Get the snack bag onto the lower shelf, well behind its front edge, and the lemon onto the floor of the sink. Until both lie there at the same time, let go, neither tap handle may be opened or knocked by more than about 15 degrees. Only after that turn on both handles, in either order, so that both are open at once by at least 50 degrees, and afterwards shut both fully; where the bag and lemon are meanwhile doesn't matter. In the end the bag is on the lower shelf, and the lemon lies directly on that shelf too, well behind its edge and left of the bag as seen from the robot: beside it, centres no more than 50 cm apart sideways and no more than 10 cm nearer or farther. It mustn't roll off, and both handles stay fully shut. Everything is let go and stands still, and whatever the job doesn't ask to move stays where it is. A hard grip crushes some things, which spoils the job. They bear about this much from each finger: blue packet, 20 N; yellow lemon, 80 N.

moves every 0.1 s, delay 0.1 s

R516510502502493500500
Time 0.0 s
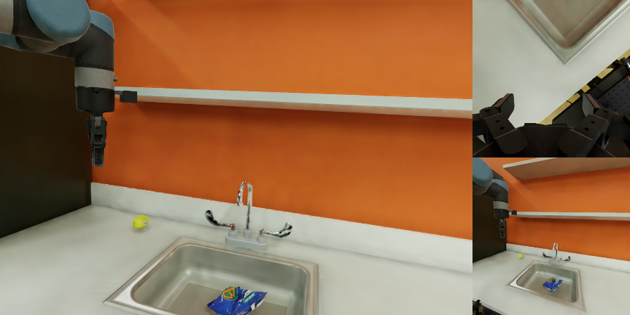C509 R421530396499600502550502413085

R532520505503485499500
R551532507505477499500
R558536508505474499500
R563540508506472499500
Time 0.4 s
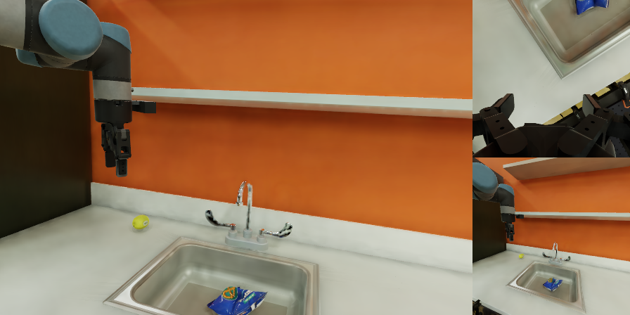C509 R434537398500600506566505425085

R562541509506471499500
R561541508506471500500
R561541508506472500500
R561541508506472500500
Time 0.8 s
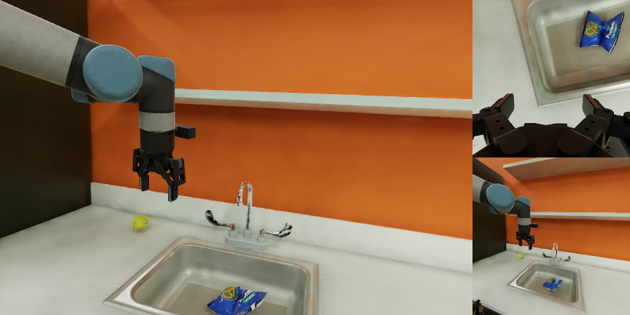C509 R460552402497599514590509458085

R561541509506472499500
R561540509506471499500
R561539509506472499500
R562539509506472499500
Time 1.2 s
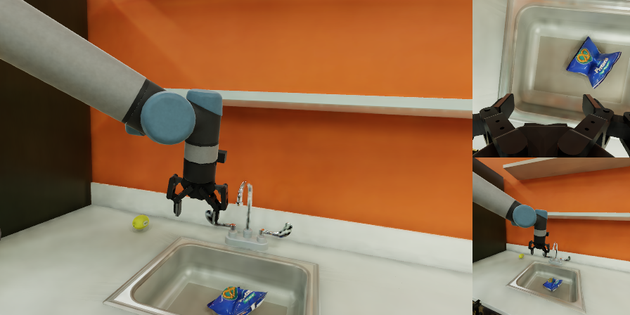C509 R482567406492598520599509494085

R562539509506472499500
R558544510507470499500
R554548511507469499500
R538558514507467499500
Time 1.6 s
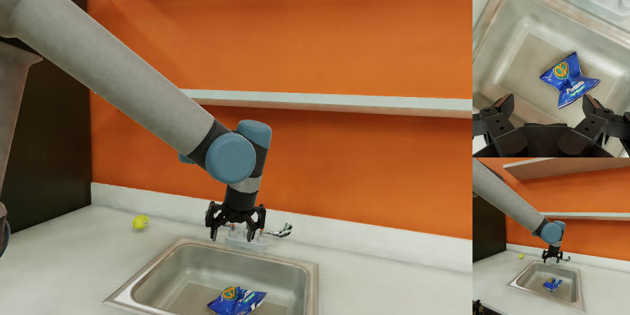C509 R504582410485596524595507531085

R525564516507467498500
R506560515507472499500
R497551513505478499500
R493528508503488500500
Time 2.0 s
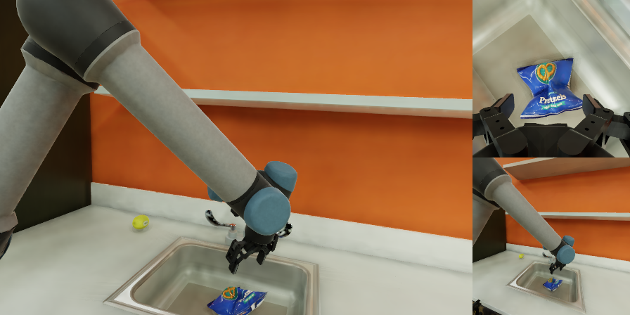C509 R510601414479594525579501561085

R496513504501495500500
R498502500
R498502499
R498501499
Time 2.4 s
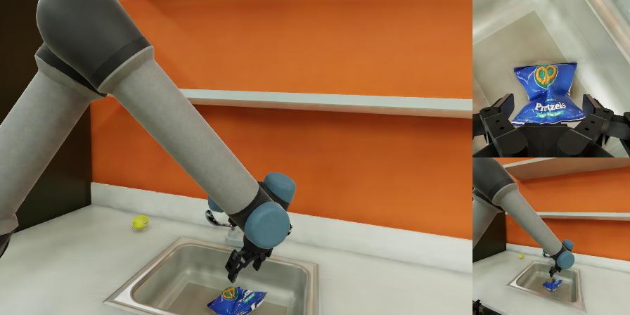C509 R509606416478594525575500566085

R498502499
R498501500
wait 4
R499508500500501501460
R498516501501501501460
R497521502501502501460
R496521502501501500460
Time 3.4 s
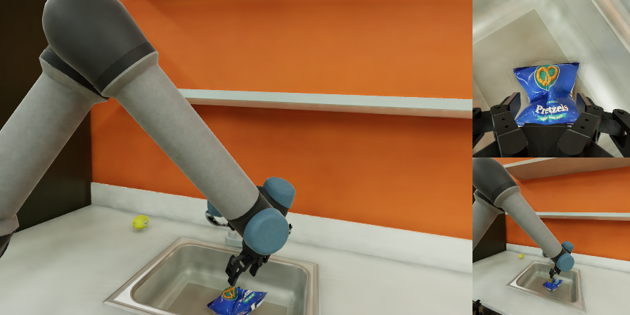C509 R508610416477594526575500566056

R496519502500501500468
R496517503500501501480
R497515504500501501494
R497515504
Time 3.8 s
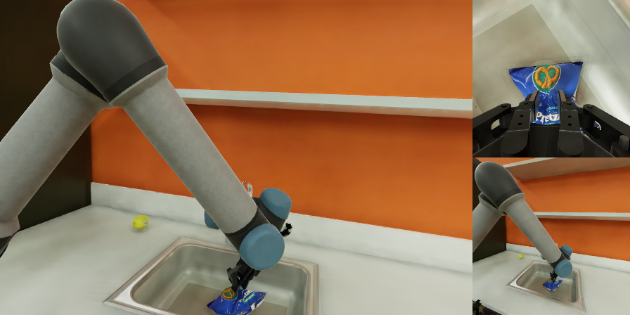C509 R507616417477593527577501564024

R497514505
R496514505
R497510504
R498506502
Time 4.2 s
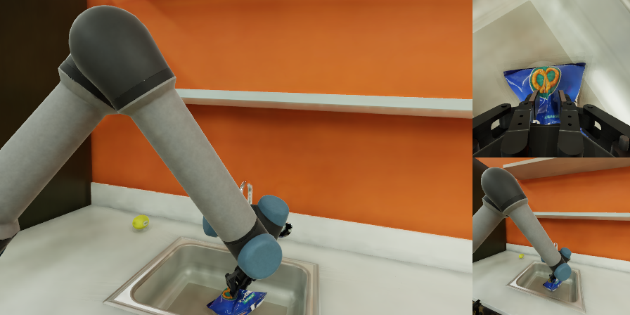C509 R506620418477594527576500564024

R499502501500500500491
R499501500500500500491
R499501500500500500491
hold
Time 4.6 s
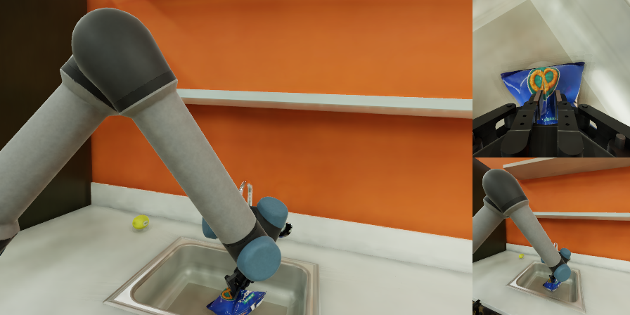C509 R506621418477594527576500564016

R500491499
R499481497
R497467488
R495461480
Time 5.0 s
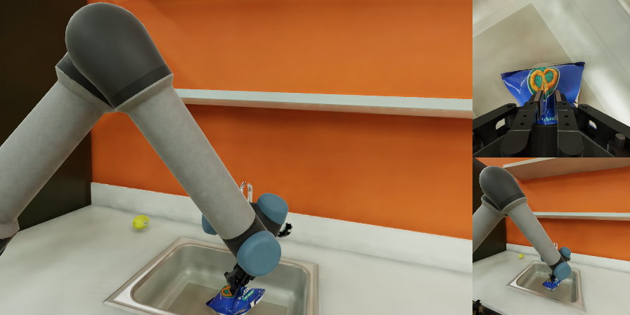C509 R505617418476593527576501564015

R495461478
R495466480
R498480488
R500490494
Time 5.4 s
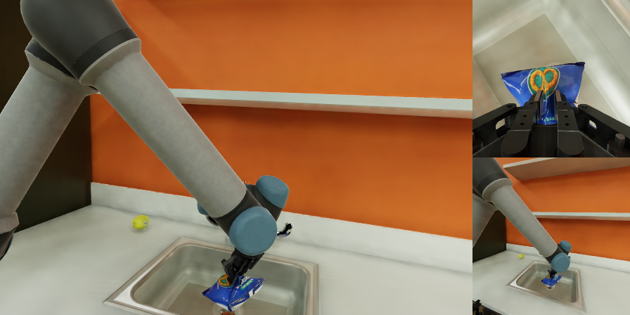C509 R503605411476593527577501564015

R502498499
R502498499
R502498499
R501498499
R501498500
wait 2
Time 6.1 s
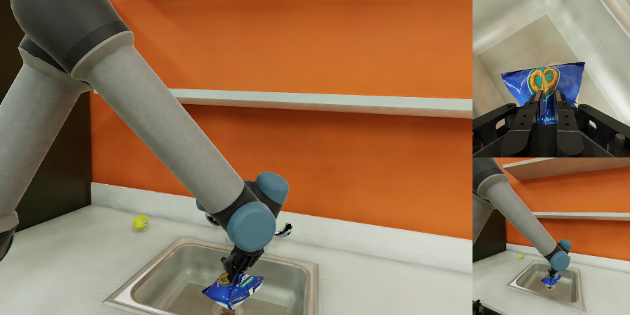C509 R503604410477593527576501564015

hold
R498481497501504500500
R497462495501508500500
R493439497501512500500
R490432501501514501500
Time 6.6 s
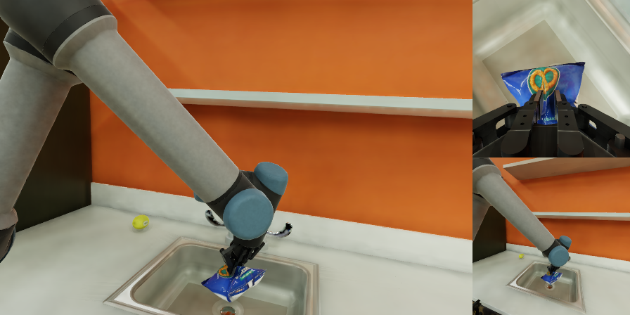C509 R502592409479593529581500558015

R486426505502516501500
R485427508503516500500
R486426509503516500500
R486427510502515500500
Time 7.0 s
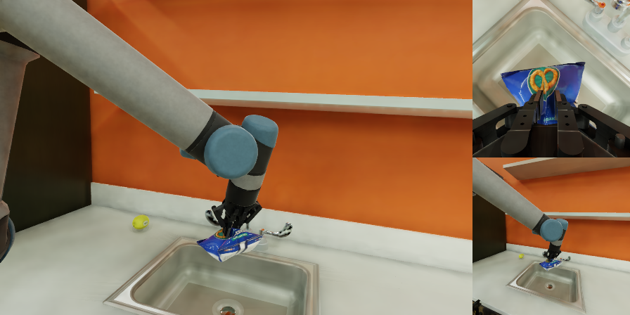C509 R498569411484593534590499543015

R486426510502515501500
R485426510502515500500
R486425510502515500500
R486426510502515500500
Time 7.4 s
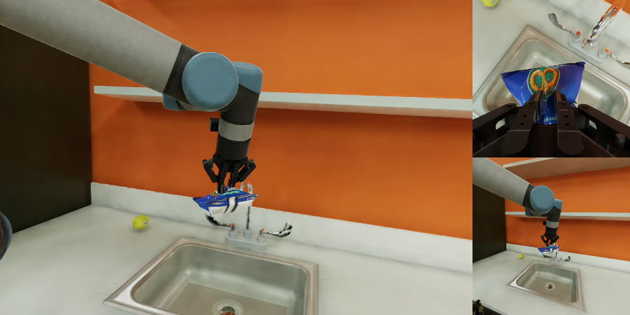C509 R493542414491592539597499525015

R486426510502515500500
R486426509503516500500
R486426510502516500500
R486426509502515501500
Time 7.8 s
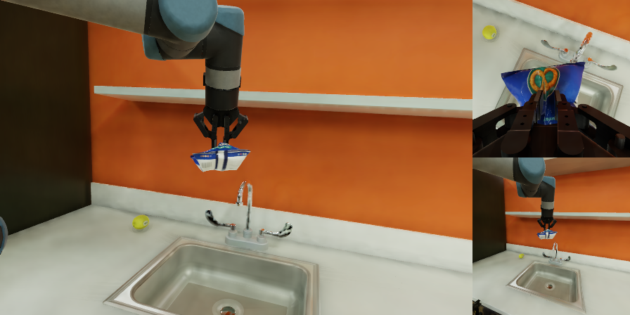C509 R488515417499591542600498506015

R485426510502515501500
R485426509502515500500
R485426510502516500500
R486426509502515500500
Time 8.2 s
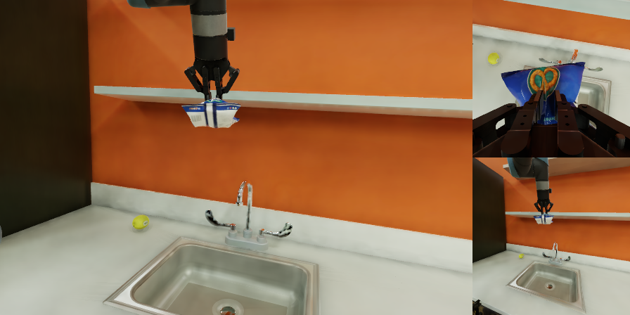C509 R483488420507590544599499486015

R487428513502515500500
R488431518502514500500
R492446533501512501500
R496459545501509501500
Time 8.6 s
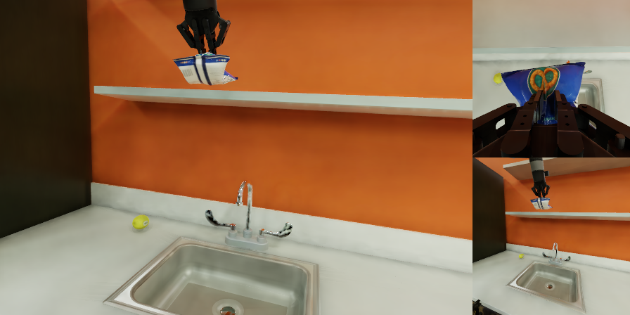C509 R478460426516588544594500466015

R501481561501505501500
R505492570
R507503576
R508504577
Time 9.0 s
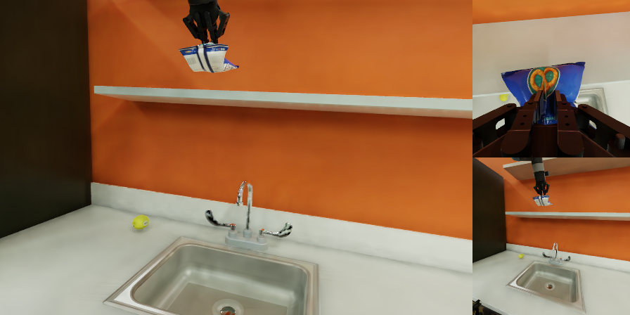C509 R478454446518588544593500462015

R508506572
R508506569
R505510549
R503514534
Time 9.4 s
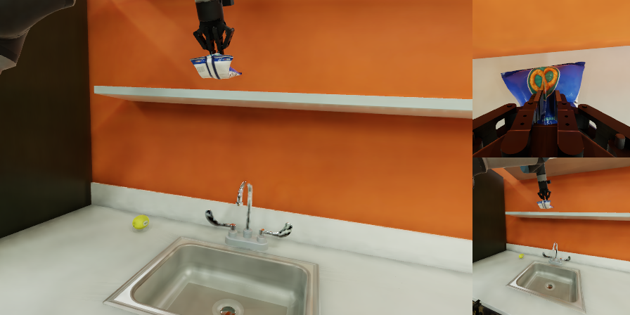C509 R481456471518588544593500462015

R502518516
R502520513
R502521508
R501521507
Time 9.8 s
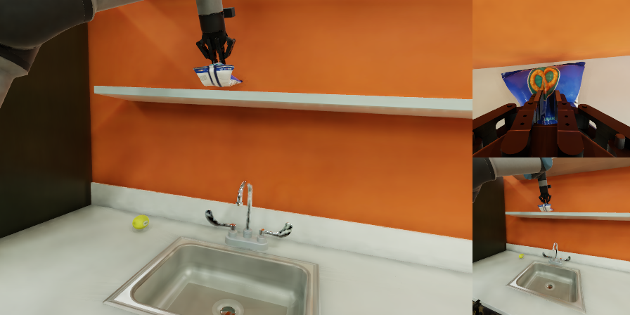C509 R482462479517588544593501462015

R500513504
R499506502
hold
hold
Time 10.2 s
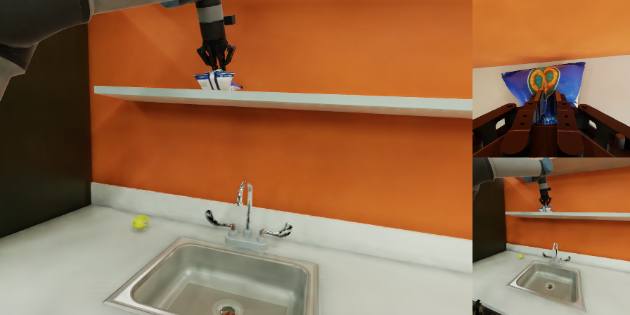C509 R482465479517588544593501462015

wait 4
R500500500500500500517
R500500500500500500517
R499486495500500500516
R497473489500500500505
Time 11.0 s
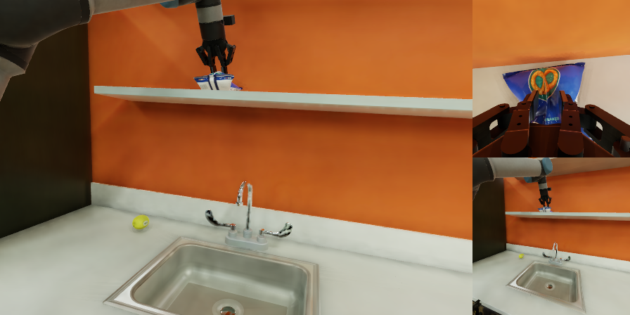C509 R482465479517588544593501462030

R491470482500500500540
R487478478500499500540
R473489466500498500540
R462494456500498500540
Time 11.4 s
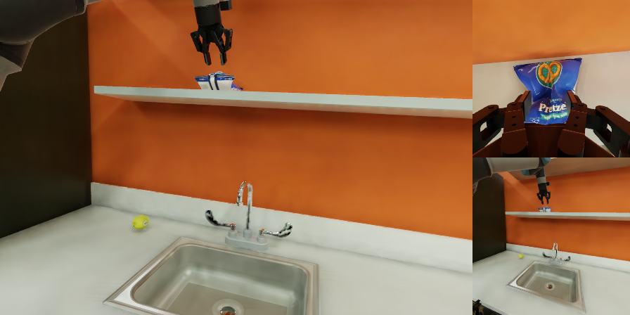C509 R478456473517588544593501463050

R452498446501498500530
R451497444501498500518
R451504447501497500507
R451510453
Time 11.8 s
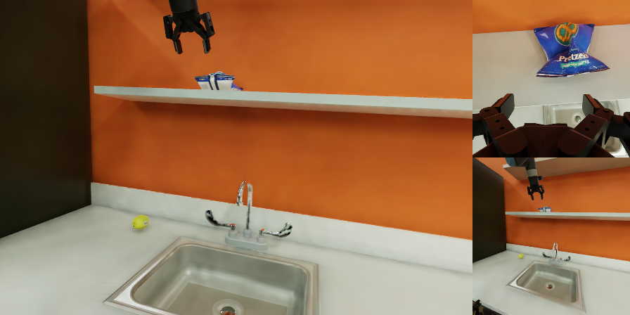C509 R459455451516588545594501465085

R456528469501497499500
R460541481
R466558498500497500500
R468564505500497500500
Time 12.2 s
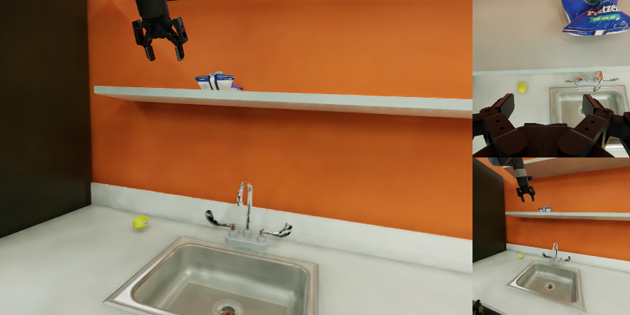C509 R445466443515588546595500468085

R470569511500497500500
R470569511501497500500
R471569511
R471569511500498500500
